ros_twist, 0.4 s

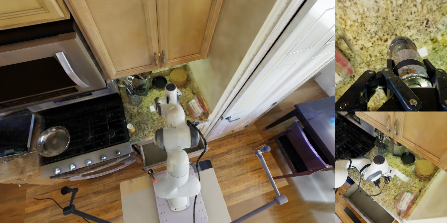R 635 -133 155, 10 -4 -99, 39 92 0, 55. Camera 4 59 1400, 42 -11 -90, -25 -97 0

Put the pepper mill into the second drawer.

twist: {linear: {x: 0.000, y: 0.000, z: -0.001}, angular: {x: 0.00, y: 0.00, z: 0.00}}
gripper: {position: 0.015}
